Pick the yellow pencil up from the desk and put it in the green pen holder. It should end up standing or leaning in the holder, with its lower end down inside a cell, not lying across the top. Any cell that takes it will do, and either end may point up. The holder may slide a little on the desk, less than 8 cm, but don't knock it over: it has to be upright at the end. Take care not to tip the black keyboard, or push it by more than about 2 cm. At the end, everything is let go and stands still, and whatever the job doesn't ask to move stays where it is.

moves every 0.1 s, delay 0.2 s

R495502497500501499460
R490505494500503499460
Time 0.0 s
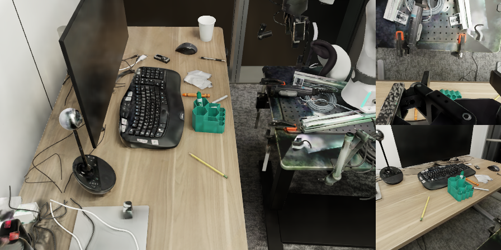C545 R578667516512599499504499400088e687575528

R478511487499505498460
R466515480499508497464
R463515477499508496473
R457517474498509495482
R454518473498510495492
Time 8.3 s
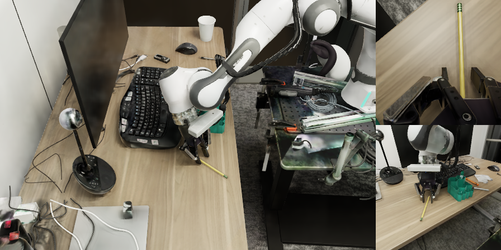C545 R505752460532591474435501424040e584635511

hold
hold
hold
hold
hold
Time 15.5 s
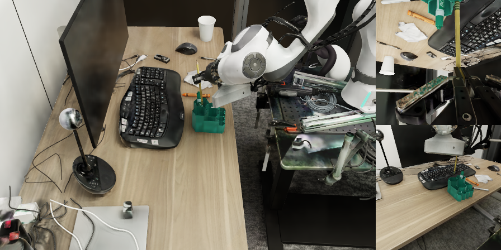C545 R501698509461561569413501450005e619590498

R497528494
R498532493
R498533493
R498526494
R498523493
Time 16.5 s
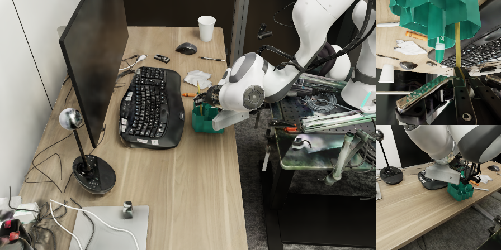C545 R502717507460559570414501450005e613600489

R498511495
R498510495
R498510495
R498509495
R498507496
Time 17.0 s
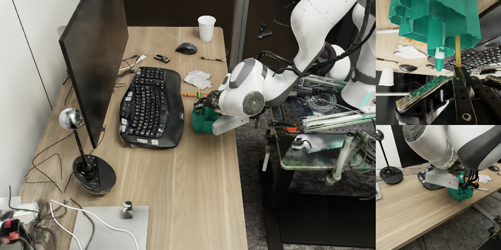C545 R503721506460559570414501450005e612602488

R498504496
R498502497
R498501497
R499501498
hold
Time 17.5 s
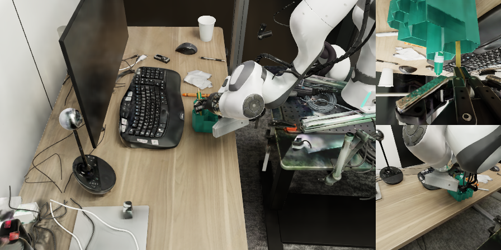C545 R502723505460558570414501450005e611604487

hold
hold
hold
hold
hold
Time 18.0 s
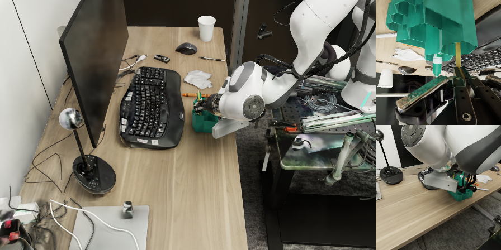C545 R502723504459559570414501450005e611604487

hold
hold
hold
R501499499501500500529
R501498499501500500529
R501498499500500500526
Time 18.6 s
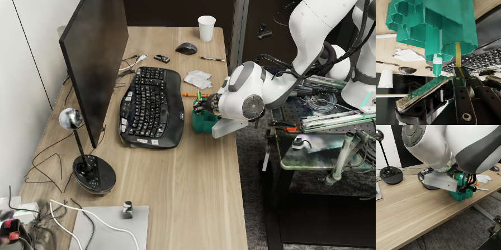C545 R502723505460559570414500450006e611604487

R501498499500500500518
R503494496500501500515
R505490493500501500507
R509475486500500500525
R514462480500500500519
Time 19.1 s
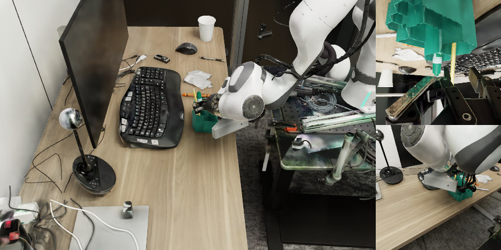C545 R502723504459558570414501450037e611603487

R517447478499500499538
R519438479499500498529
R520447486499500497528
R520460493498501496519
R520479499498501495511
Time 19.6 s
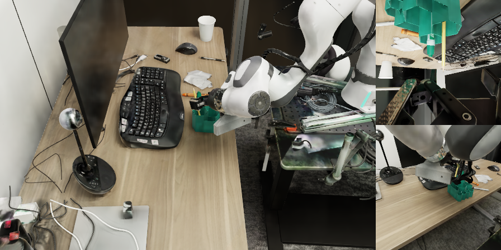C545 R502709497457556571414498450073e615599488

R519493502499501495500
R517500503499500495500
R516503502499500495500
R515502501499500495500
R514501500499500496500
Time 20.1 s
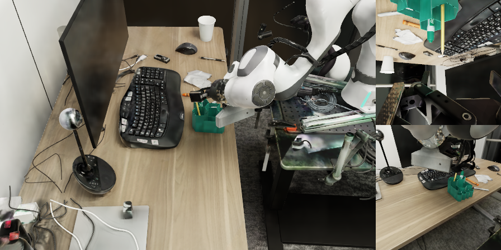C545 R503701496458556571413498450088e619594491

R512499500499500496500
R509498501
R505497502
R502498503
R500499502
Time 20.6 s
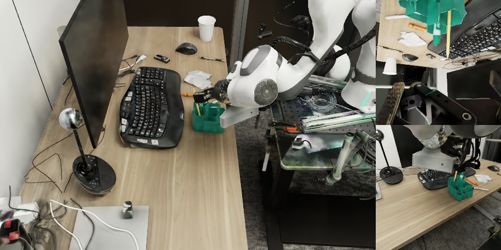C545 R507701495460558571413501450088e620593492

hold
R498501499
R498501499
R498501499
R498501499
R498502500
R498501500
R498501500
R498502499
R498502499
R498502499
R498501499
R498501499
R498501499
R498500499
R497500499
R498500499
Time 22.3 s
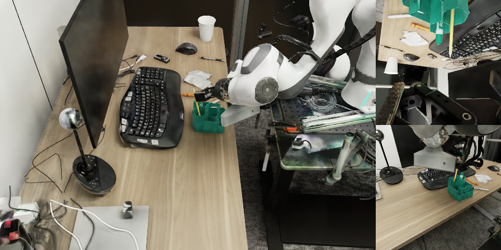C545 R508701496460558571413502450088e621592492

R498500499
hold
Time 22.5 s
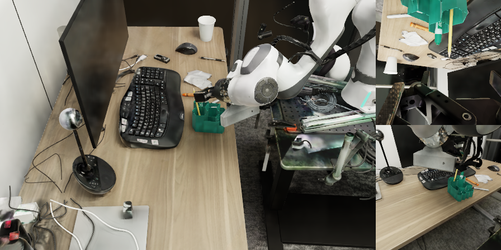C545 R507701496460558571413502450088e621592492

done
